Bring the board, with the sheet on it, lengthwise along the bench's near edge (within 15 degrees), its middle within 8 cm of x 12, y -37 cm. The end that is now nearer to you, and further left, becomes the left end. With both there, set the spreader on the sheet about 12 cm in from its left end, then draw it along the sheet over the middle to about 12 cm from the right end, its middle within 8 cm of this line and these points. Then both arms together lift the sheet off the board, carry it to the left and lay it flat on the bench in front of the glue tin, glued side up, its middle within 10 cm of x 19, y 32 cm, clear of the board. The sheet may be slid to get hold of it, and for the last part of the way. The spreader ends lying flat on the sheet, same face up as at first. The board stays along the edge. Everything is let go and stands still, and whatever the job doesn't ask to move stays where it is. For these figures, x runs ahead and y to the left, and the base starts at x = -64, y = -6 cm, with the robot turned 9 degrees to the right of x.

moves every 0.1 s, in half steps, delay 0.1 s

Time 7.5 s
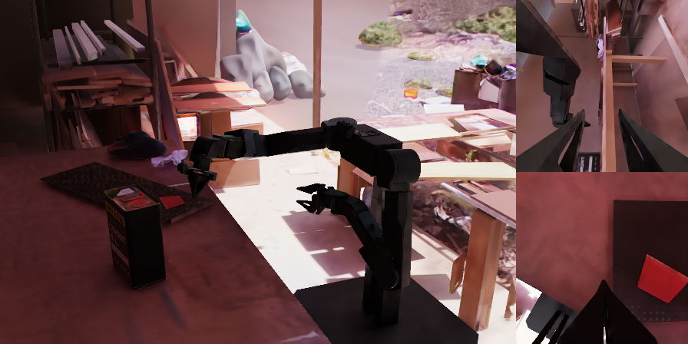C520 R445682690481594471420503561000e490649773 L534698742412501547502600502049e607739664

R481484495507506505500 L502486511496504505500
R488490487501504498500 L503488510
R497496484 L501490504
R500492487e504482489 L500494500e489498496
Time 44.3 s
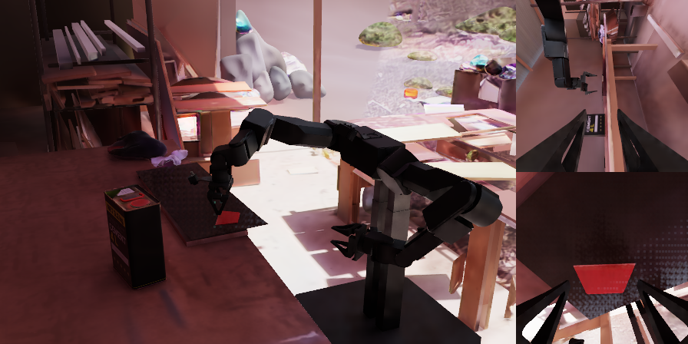C520 R468685680498600501508499600099e503623740 L557694651418499557500600501045e636639596

B482509499
B482509499
B482509499
B483510499
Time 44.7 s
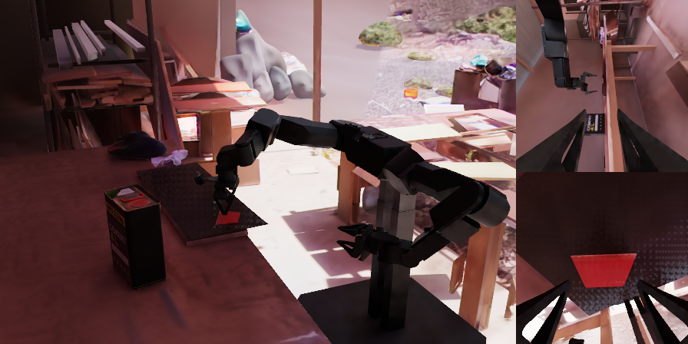C520 R473685680498600501508499600099e508623739 L562694650418499557500600501045e641639596

B483510500
B483510499
B482509499
B486507500
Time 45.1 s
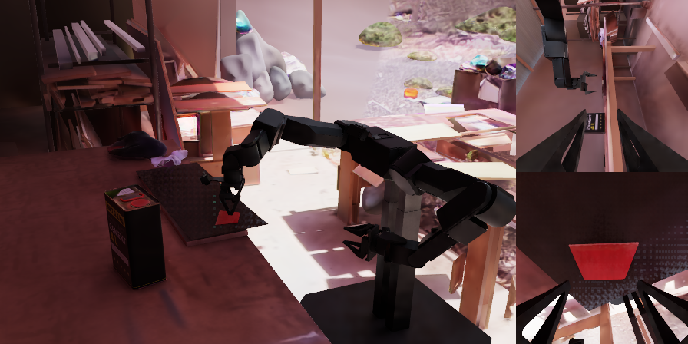C520 R478685679498600501508499600099e512623739 L567694650418499557500600501045e645639595

B491505500
B495503500
hold
hold
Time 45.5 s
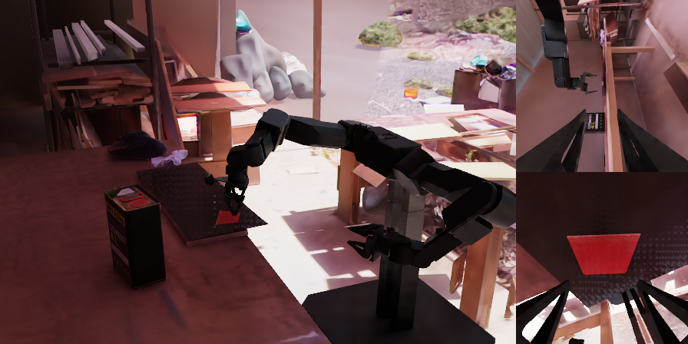C520 R480685679498600501508499600099e515623739 L569694650418499557500600501045e648639595

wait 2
R500506500
R499512502498498499500
R501524503
R504532506
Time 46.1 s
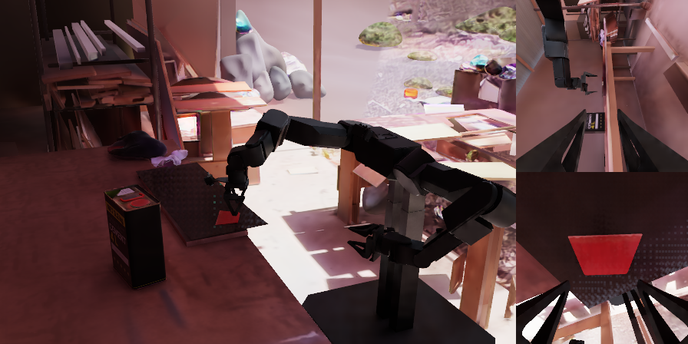C520 R480686678498600500508500600099e514624739 L569694650418499557500600501045e648639595

R502524507
R499518508
R498516506
R500518506
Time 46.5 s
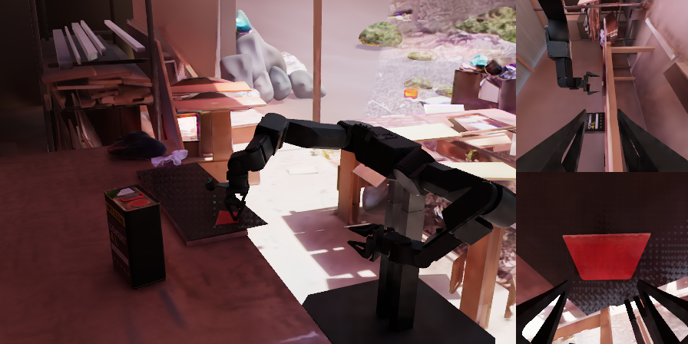C520 R480690679498600500508500600099e513627739 L569694650418499557500600501045e648639595

R500520506
R497518507
R497514507
R497512507
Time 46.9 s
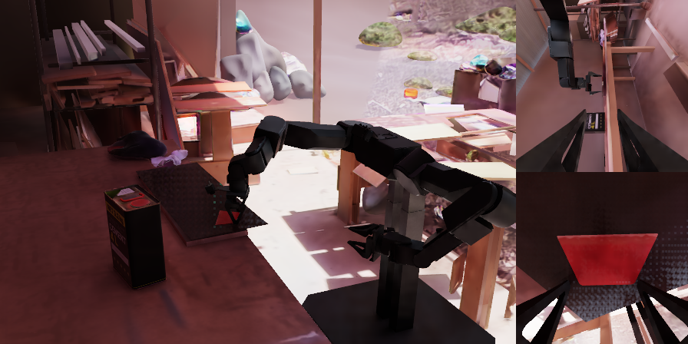C520 R481693679499600500507500600099e512629740 L569694650418499557500600501045e648639595

R498510506
R498508506
R498506506
R498506506
